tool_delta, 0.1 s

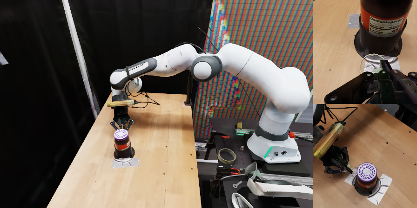R -173 690 675, 12 67 -73, -99 2 -14, 1. Camera 730, 0 58 81, 100 0 0

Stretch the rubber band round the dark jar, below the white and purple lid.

R507516490496507501499
